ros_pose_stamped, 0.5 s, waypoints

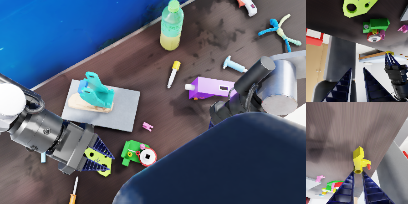R 173 -214 48, -1 35 -93, -99 -15 -4, 18. L 253 65 140, -62 -42 -66, 59 -81 -4, 27. Camera 136 6 878, 25 -15 -96, -52 -85 0
right_pose: {position: {x: 0.1727, y: -0.2137, z: 0.0477}, orientation: {x: -0.748, y: 0.639, z: 0.121, w: 0.134}}
right_gripper: {position: 0.0175}
left_pose: {position: {x: 0.2527, y: 0.0651, z: 0.1403}, orientation: {x: 0.864, y: 0.289, z: -0.397, w: 0.111}}
left_gripper: {position: 0.0272}

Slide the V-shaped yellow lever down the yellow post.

right_pose: {position: {x: 0.1787, y: -0.2028, z: 0.0599}, orientation: {x: -0.787, y: 0.592, z: 0.054, w: 0.166}}
right_gripper: {position: 0.0000}
left_pose: {position: {x: 0.2626, y: 0.0138, z: 0.1818}, orientation: {x: 0.835, y: 0.345, z: -0.400, w: 0.154}}
left_gripper: {position: 0.0273}
